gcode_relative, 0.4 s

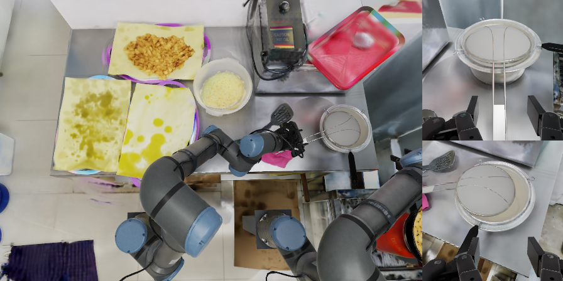R 261 -687 286, 55 22 -81, 38 -92 0, 54. L 360 -381 183, 24 -79 -56, -96 -29 0, 54. Camera 73 -6 1217, 26 0 -96, -2 -100 0

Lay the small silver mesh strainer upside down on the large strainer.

T1 G91 G1 X-0.1 Y0.0 Z-0.3
T2 G91 G1 X0.1 Y0.5 Z1.5 A0.0 B0.0 C0.0 S54.1
